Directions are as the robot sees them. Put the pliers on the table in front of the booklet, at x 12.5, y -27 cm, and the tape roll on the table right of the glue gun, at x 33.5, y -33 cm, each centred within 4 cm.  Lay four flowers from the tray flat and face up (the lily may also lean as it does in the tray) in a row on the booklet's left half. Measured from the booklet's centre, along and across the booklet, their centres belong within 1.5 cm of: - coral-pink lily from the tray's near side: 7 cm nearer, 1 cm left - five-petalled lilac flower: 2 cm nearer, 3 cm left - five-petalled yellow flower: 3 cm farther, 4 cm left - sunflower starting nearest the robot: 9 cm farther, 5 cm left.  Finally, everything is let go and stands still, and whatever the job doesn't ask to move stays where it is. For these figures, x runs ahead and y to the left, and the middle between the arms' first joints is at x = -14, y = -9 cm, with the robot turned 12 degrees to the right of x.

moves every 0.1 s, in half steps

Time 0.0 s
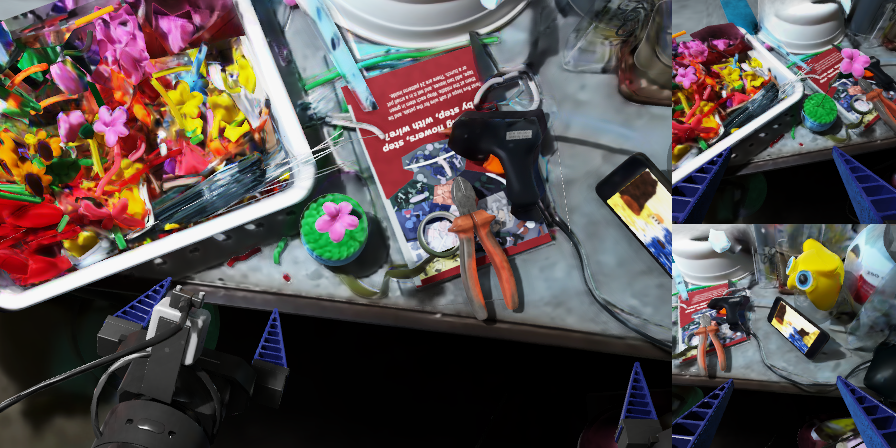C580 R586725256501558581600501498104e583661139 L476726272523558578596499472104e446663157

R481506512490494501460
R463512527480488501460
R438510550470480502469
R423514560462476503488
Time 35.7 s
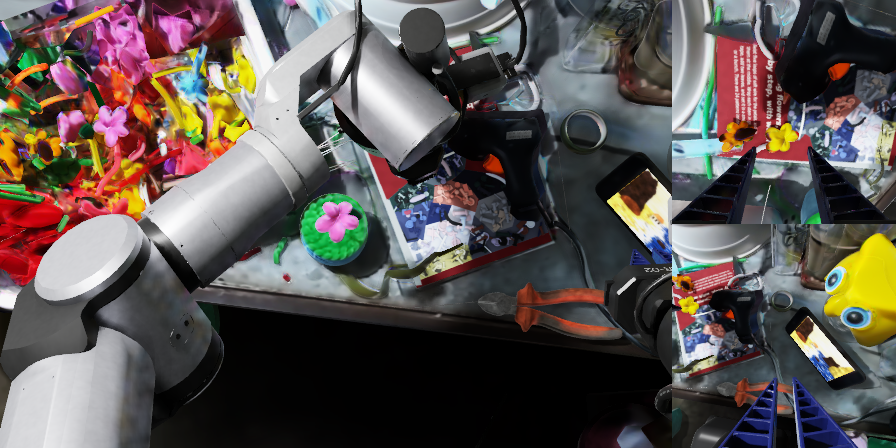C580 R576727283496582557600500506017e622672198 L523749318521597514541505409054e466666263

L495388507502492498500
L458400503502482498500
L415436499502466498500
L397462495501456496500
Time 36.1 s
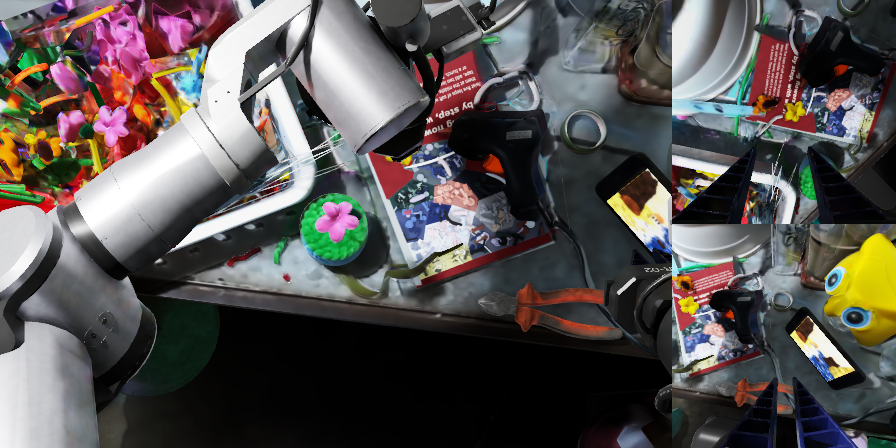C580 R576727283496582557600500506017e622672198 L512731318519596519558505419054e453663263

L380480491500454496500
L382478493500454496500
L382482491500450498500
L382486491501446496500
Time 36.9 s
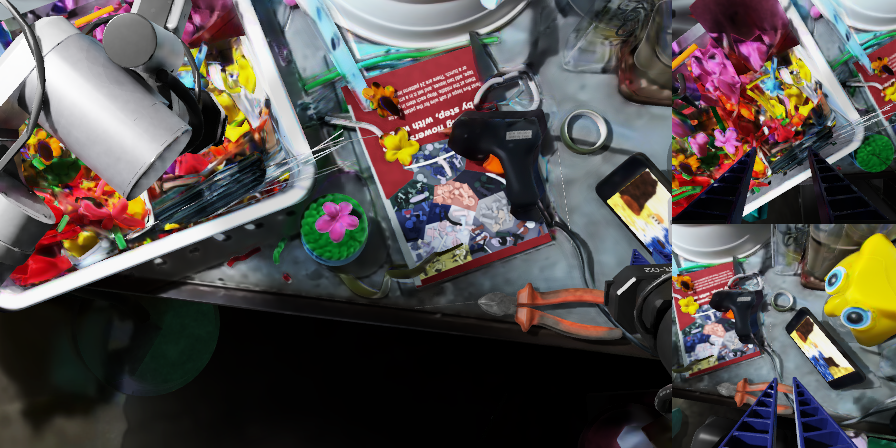C580 R576727283496582557600500506017e622672198 L461725315503595530599501486054e423662244

L392494487502450498500
L406496490502458498500
L449498494500476500500
L484500498500494500500
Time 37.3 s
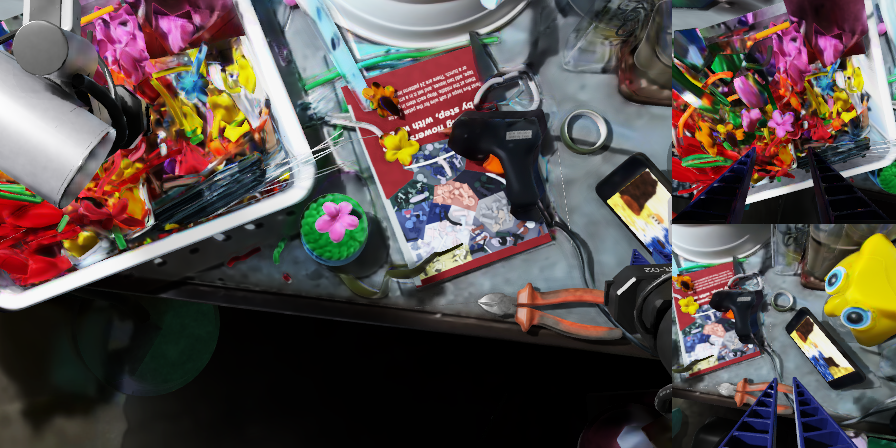C580 R576727283496582557600500506017e622672198 L446724313497595531600500510054e418661238

hold
hold
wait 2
L497522506500500500492
L496546515500500500492
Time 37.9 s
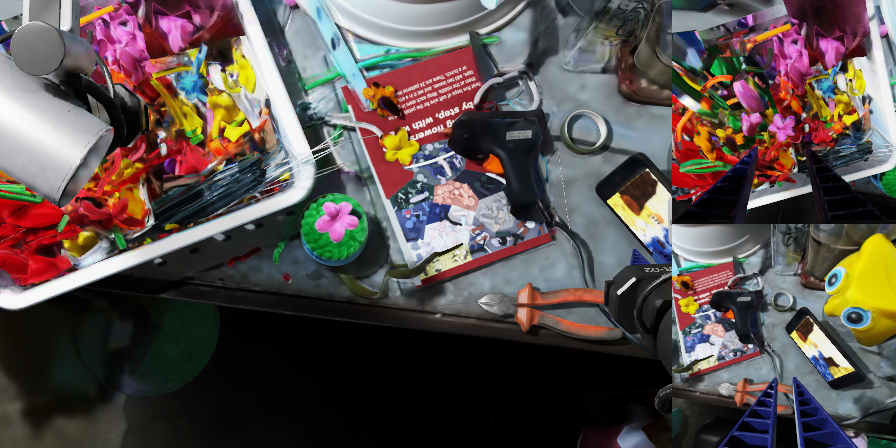C580 R576727283496582557600500506017e622672198 L446727314497595531600500509049e418662238

L500558514
L500554516
L500542512
L499532510
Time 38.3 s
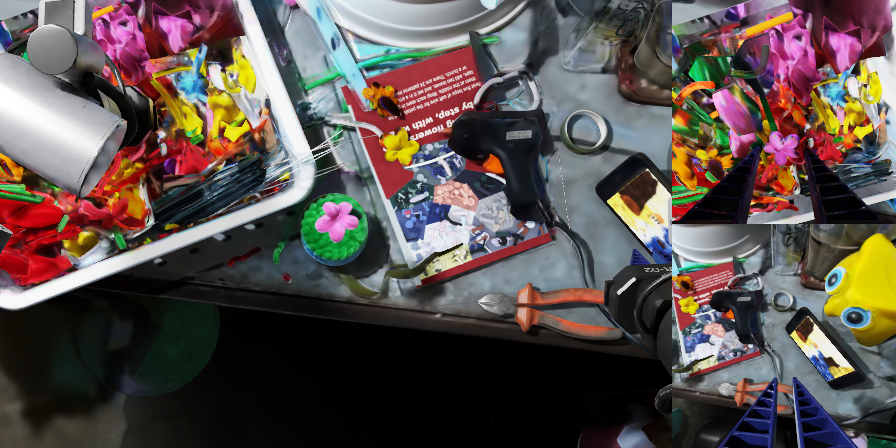C580 R576727283496582557600500506017e622672198 L445737317497595531600500510047e422665239

L499516506
L500506500
hold
hold
L500500500500500500495
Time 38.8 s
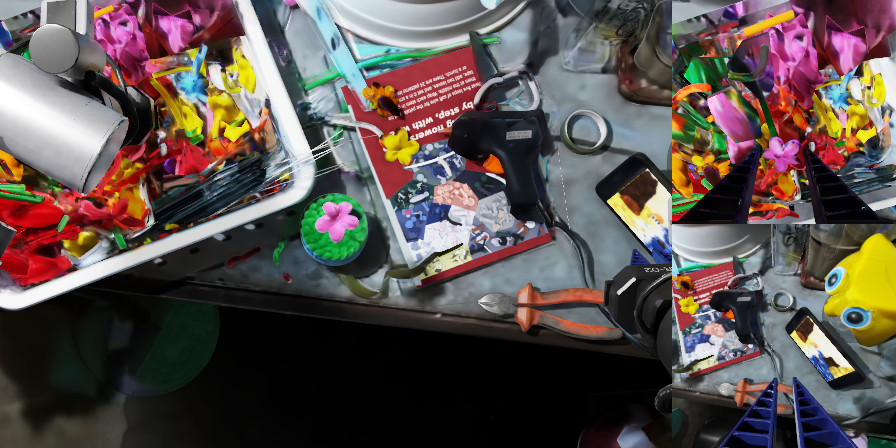C580 R576727283496582557600500506017e622672198 L445738318497595531600500510045e422665239

L500500500500500500495
L500500500500500500495
L500500500500500500495
L500500500500500500495
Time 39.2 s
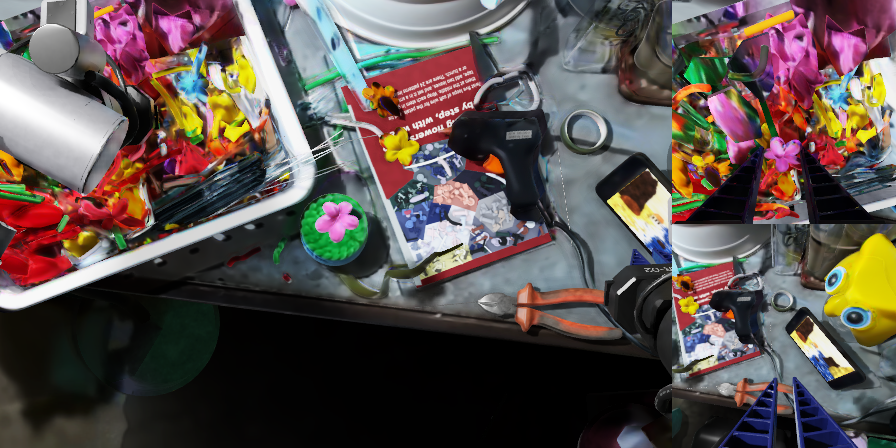C580 R576727283496582557600500506017e622672198 L445738318497595531600500510038e422665239

L500500500500500500495
L500500500500500500495
L500500500500500500495
L500500500500500500495
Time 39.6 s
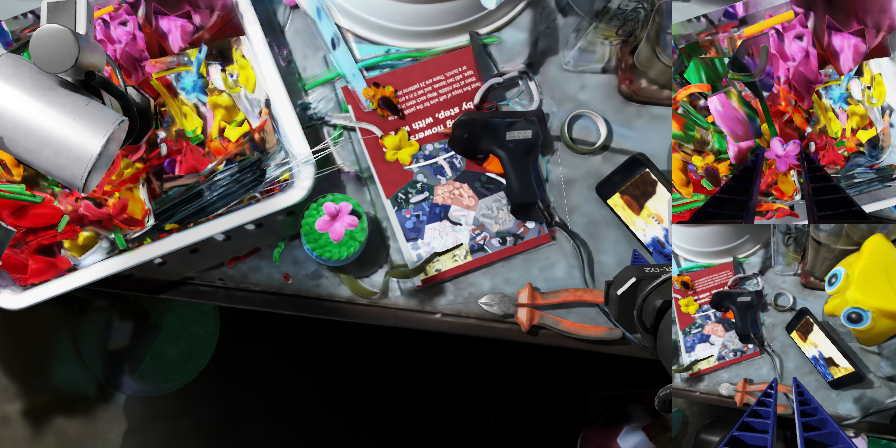C580 R576727283496582557600500506017e622672198 L445738318497595531600500510037e422665239

L512452500500500500508
L524404501
L520426512
L507478507
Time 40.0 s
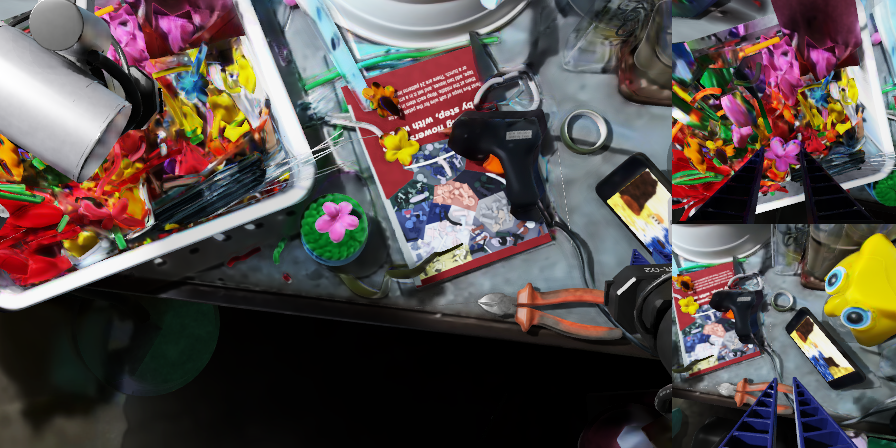C580 R576727283496582557600500506017e622672198 L448726318497595531600500510037e421662242

hold
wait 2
L528502498
L556504497
L596504498502506500500
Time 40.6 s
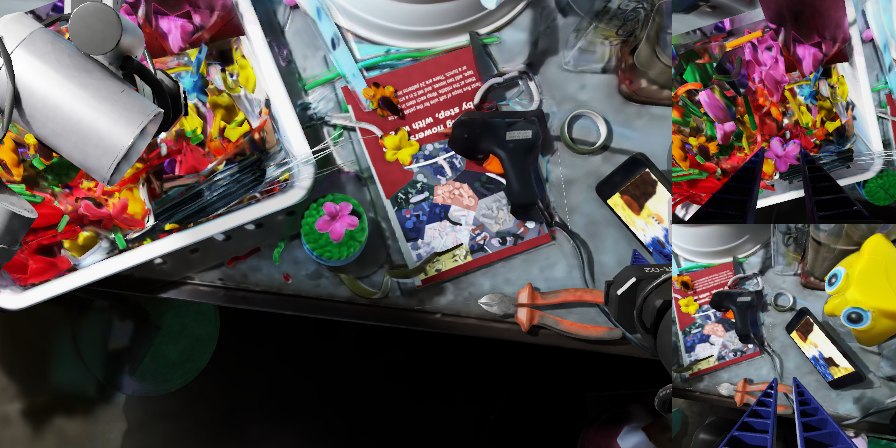C580 R576727283496582557600500506017e622672198 L456727317497595531599500510037e425664244

L617506497502508500500
L629506498502508500500
L625504498502506500500
L624506492502506500500
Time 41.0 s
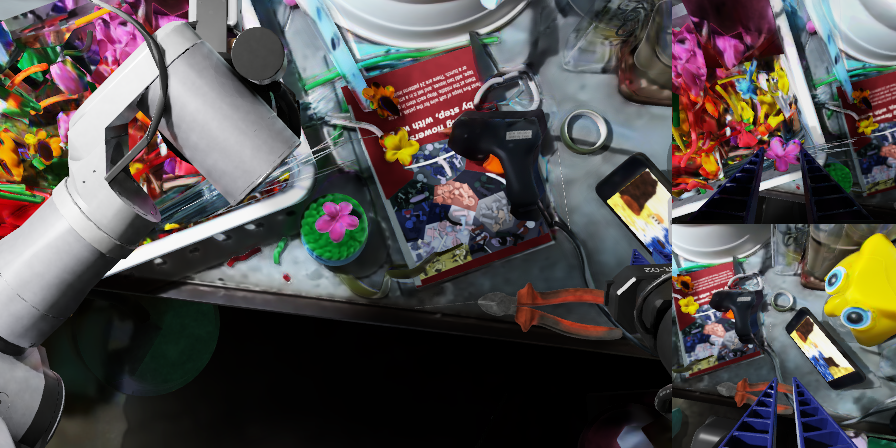C580 R576727283496582557600500506017e622672198 L482729317498595532600500506037e439669251

L622510491502506500500
L621512485e574506529
L619512481502504500500e576502527
L618512477
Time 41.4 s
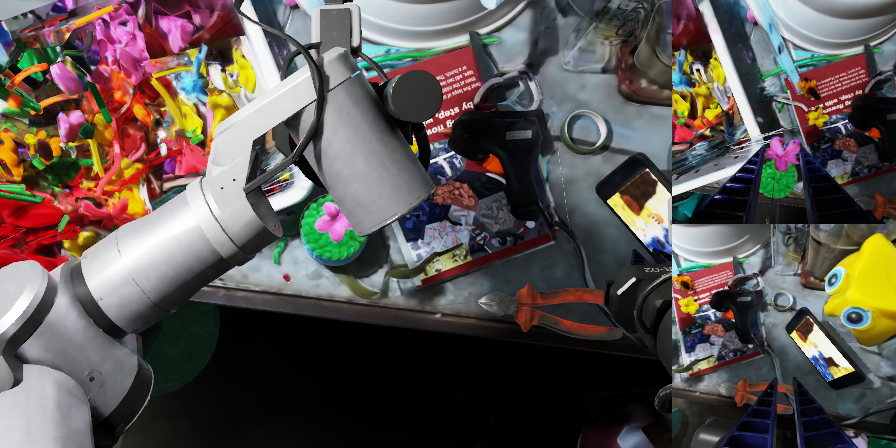C580 R576727283496582557600500506017e622672198 L508731313499594534600500503037e455672256

L620514473
L602540477500504502500
L584566479
L538596483
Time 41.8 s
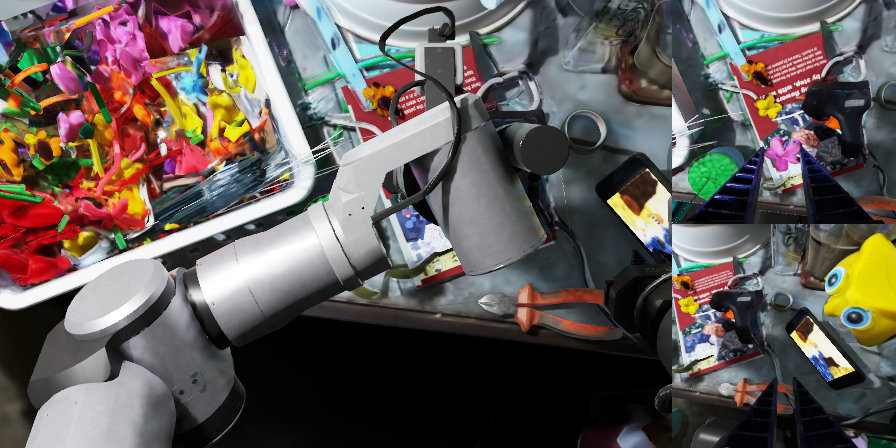C580 R576727283496582557600500506017e622672198 L528742309500594534600499501037e471673255

L507610491e516510486
L487598492e505506491
L491572491
L497548494
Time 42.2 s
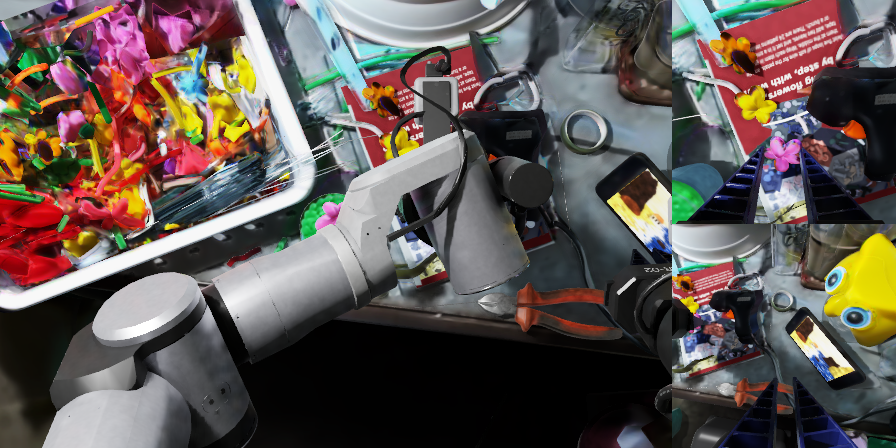C580 R576727283496582557600500506017e622672198 L528759307500594534600500501037e474675253

L495538493
L498518498
L498506498e495496507
Le495494507
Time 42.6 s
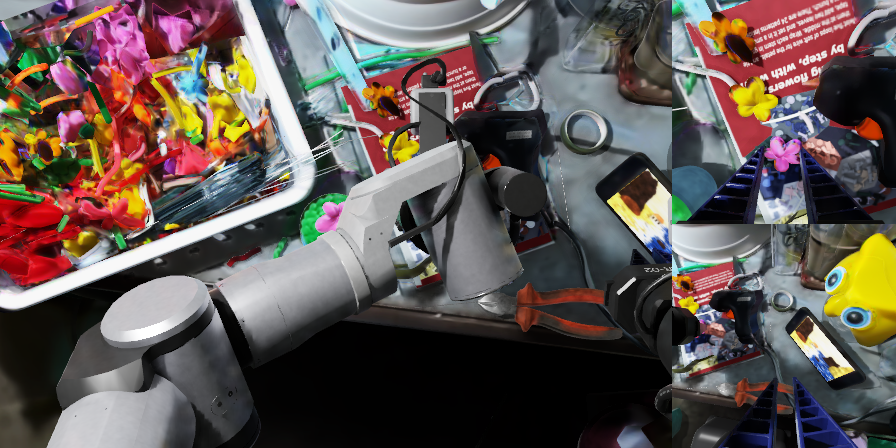C580 R576727283496582557600500506017e622672198 L527763306499594533600500502037e475675252

L499498504
hold
hold
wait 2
L500498502502500500514
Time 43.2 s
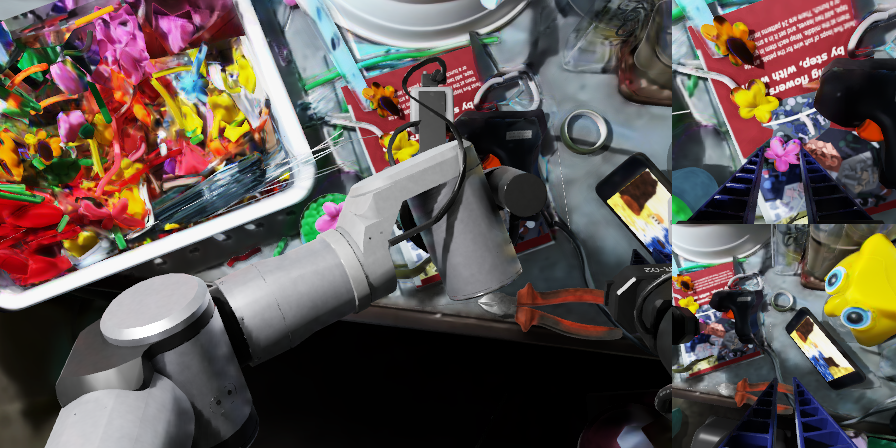C580 R576727283496582557600500506017e622672198 L527763307499594534600500501040e475675253

L500498500500500500511
L500500498500500500505
hold
hold
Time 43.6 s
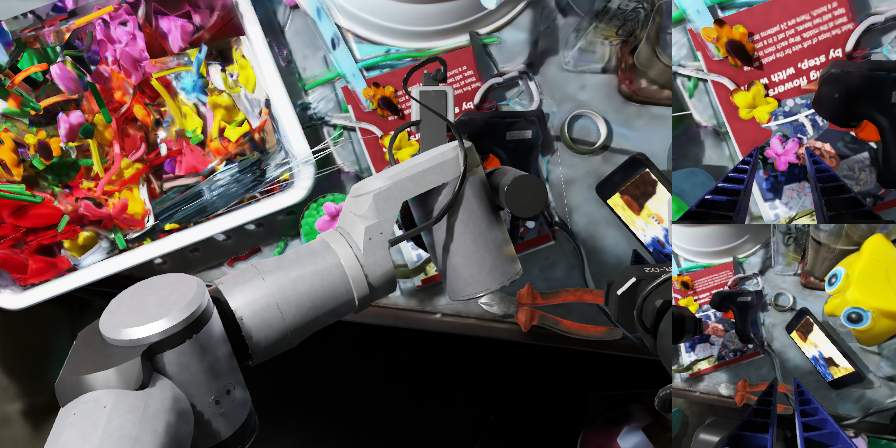C580 R576727283496582557600500506017e622672198 L527762307499594534600500501049e475675253

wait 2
L500472500
L500444502
L509410511
L512386517
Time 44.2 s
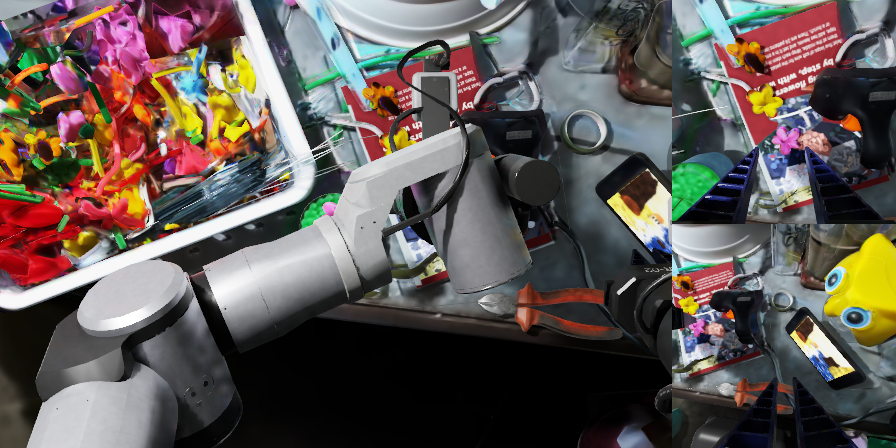C580 R576727283496582557600500506017e622672198 L527749307498594534600501502049e471673256

L493386521500492498500
L468398518498484500500
L426432523497466504500e468468530
L403460528495452507500e465470527
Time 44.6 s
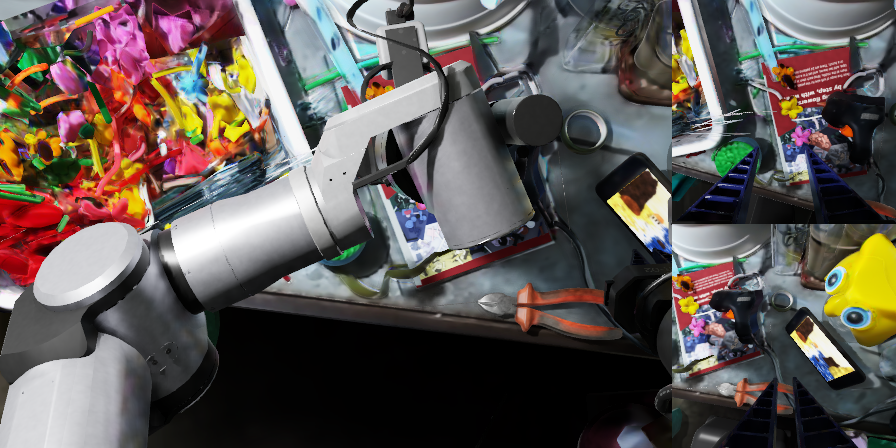C580 R576727283496582557600500506017e622672198 L516732311490595530598504521049e466667262

L385474529493448511500
L388476526493448509500
L387482514493446509500
L390486504491444507500
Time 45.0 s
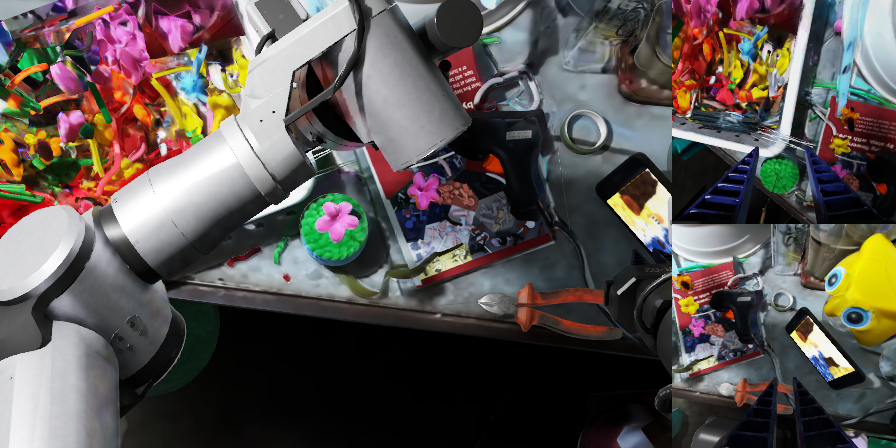C580 R576727283496582557600500506017e622672198 L491728315473595517581513557049e459663264

L398496487486442504500e459478511
L401500478486438502500e451470512
L400500474486438502500
L403502468486440502500
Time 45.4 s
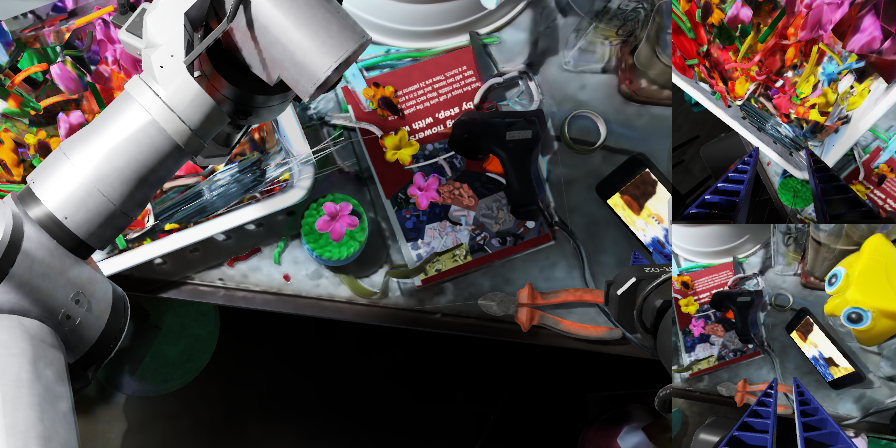C580 R576727283496582557600500506017e622672198 L470728309470595493548521585049e450658265

L403504464486438502500
L403506464486438502500
L411506467486444500500
L421504468486448500500
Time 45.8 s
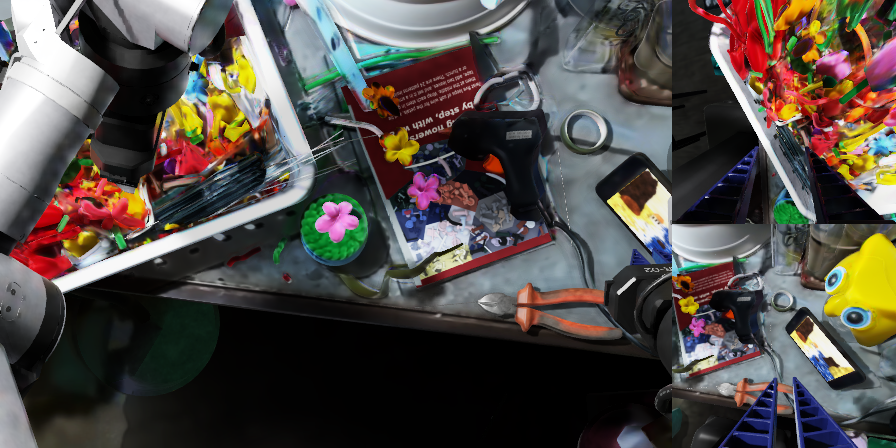C580 R576727283496582557600500506017e622672198 L451729302477593472508531595049e441655264

L457502481492472501500
L487500496498494500500e490490501
L504500501e494492503
L499498504
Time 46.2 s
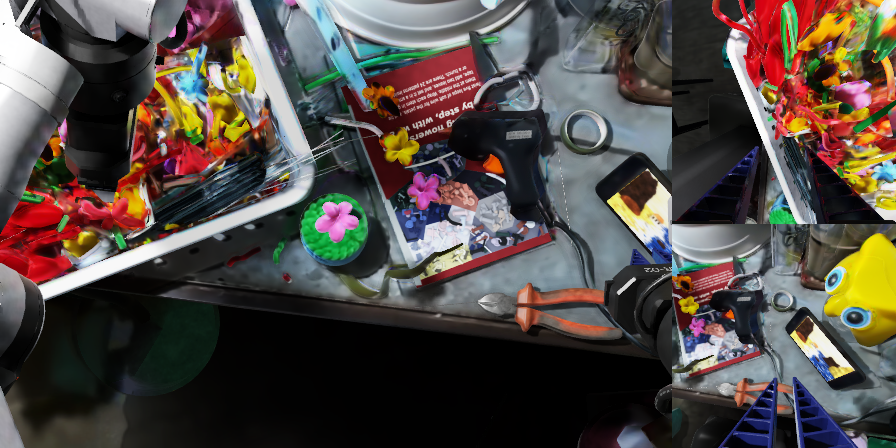C580 R576727283496582557600500506017e622672198 L447729300479592468501533594049e438653264

hold
hold
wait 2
L495522493502496500486
L486546484502492500486
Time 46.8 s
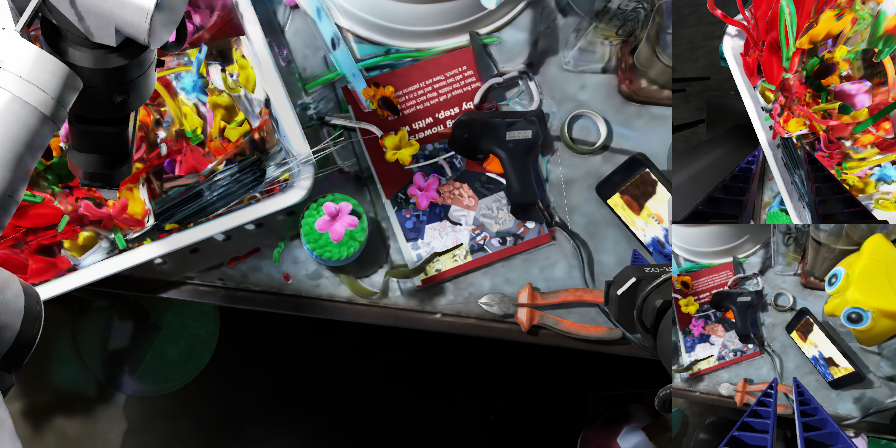C580 R576727283496582557600500506017e622672198 L447732300480593468499532595039e438654263

L481554476498494500493
L483552478e493506493
L490542483e494500497
L486530486
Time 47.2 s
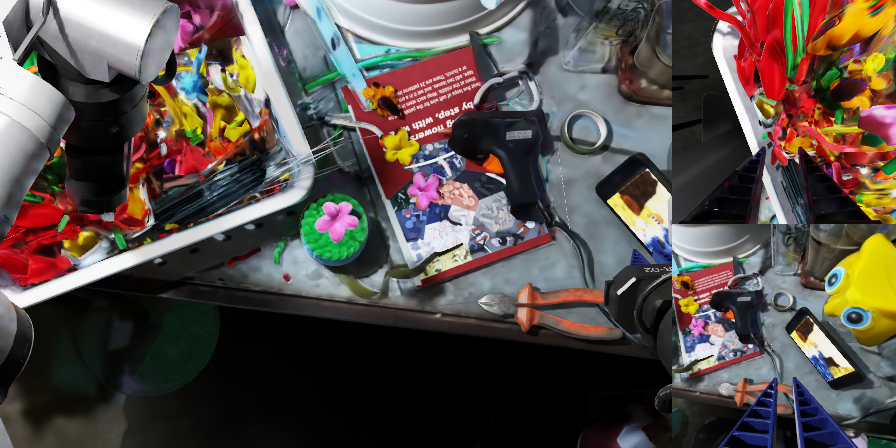C580 R576727283496582557600500506017e622672198 L444741296481593468497532595035e436656261

L495516493
L497506494
hold
hold
L498502500500500500494
